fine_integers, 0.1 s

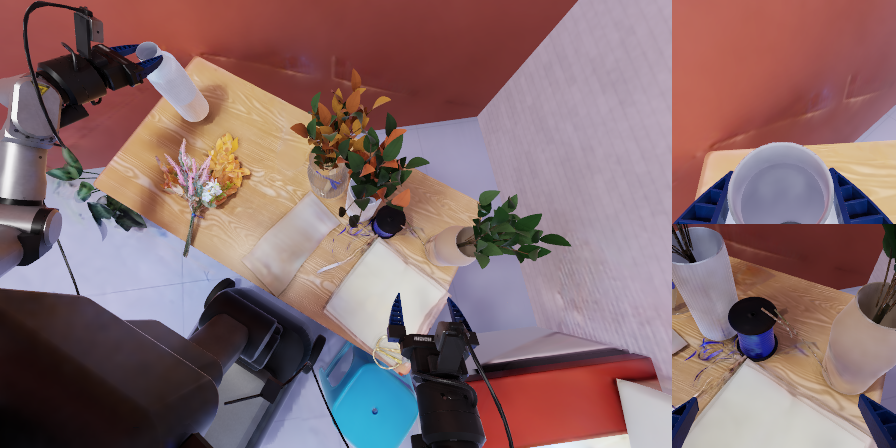R 337 -408 267, 74 33 -59, 41 -91 0, 102. L 557 479 269, 90 -4 -43, -4 -100 -1, 58. Camera 290 -219 850, 18 10 -98, 48 -88 0
33684,-40758,26718,-25869,-5547,-13172,10220,55680,47935,26880,26360,-639,16741,5759

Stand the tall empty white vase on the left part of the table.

33684,-40758,26718,-25869,-5547,-13172,10220,55664,47908,26192,26334,-634,16658,1694
